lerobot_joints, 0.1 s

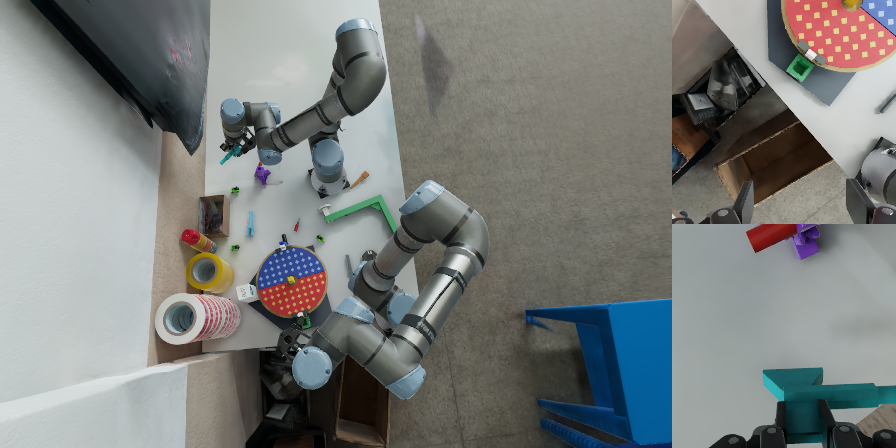R joints -103 -73 -142 -42 82 -130, 302 -552 114, 18 -18 -97, 89 44 8, 25. L joints -65 -61 -102 -108 90 85, 296 299 391, 0 -1 -100, -87 -50 1, 66. Camera 219 244 1429, -11 -24 -96, -91 42 0
{"right_j1.pos": -103.2, "right_j2.pos": -72.6, "right_j3.pos": -142.3, "right_j4.pos": -42.3, "right_j5.pos": 81.8, "right_j6.pos": -130.3, "right_grip.pos": 28, "left_j1.pos": -64.5, "left_j2.pos": -60.7, "left_j3.pos": -102.1, "left_j4.pos": -107.6, "left_j5.pos": 90.0, "left_j6.pos": 85.3, "left_grip.pos": 76}

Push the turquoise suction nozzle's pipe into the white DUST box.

{"right_j1.pos": -101.0, "right_j2.pos": -68.2, "right_j3.pos": -142.6, "right_j4.pos": -44.9, "right_j5.pos": 83.9, "right_j6.pos": -125.3, "right_grip.pos": 0, "left_j1.pos": -64.5, "left_j2.pos": -60.7, "left_j3.pos": -102.1, "left_j4.pos": -107.6, "left_j5.pos": 90.0, "left_j6.pos": 85.3, "left_grip.pos": 76}
